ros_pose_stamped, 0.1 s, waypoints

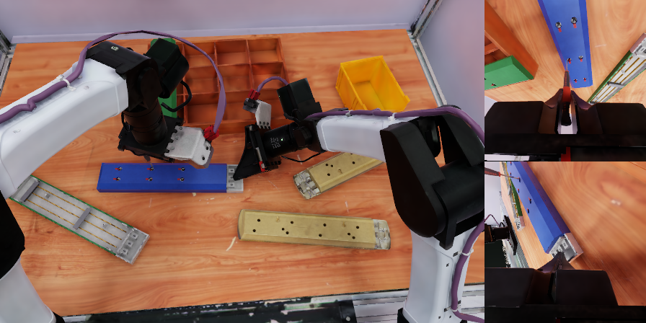R 332 -9 23, -3 84 -55, 46 -47 -75, 0. L 339 178 110, 5 2 -100, -96 27 -5, 13. Camera 7 -1 697, 46 -2 -89, -1 -100 2
right_pose: {position: {x: 0.3319, y: -0.0089, z: 0.0227}, orientation: {x: -0.853, y: -0.214, z: -0.101, w: 0.466}}
right_gripper: {position: 0.0000}
left_pose: {position: {x: 0.3393, y: 0.1778, z: 0.1100}, orientation: {x: -0.605, y: 0.796, z: -0.009, w: 0.028}}
left_gripper: {position: 0.0131}

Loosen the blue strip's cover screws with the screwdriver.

right_pose: {position: {x: 0.3273, y: -0.0208, z: -0.0043}, orientation: {x: -0.874, y: -0.208, z: -0.088, w: 0.431}}
left_pose: {position: {x: 0.3370, y: 0.1790, z: 0.1232}, orientation: {x: -0.605, y: 0.796, z: -0.005, w: 0.023}}
left_gripper: {position: 0.0000}
